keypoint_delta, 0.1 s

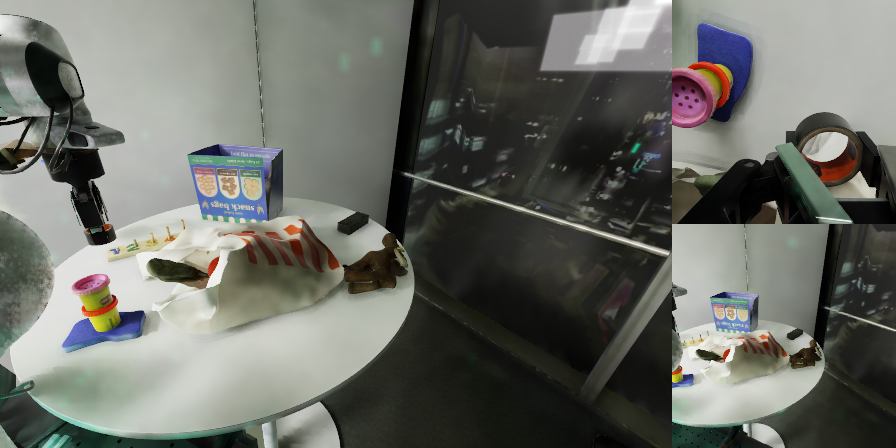R -461 276 494, 0 100 -1, -61 1 79, 45. Camera 426, 2 43 90, 100 -4 0

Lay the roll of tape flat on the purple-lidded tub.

R539484416478501535523499468
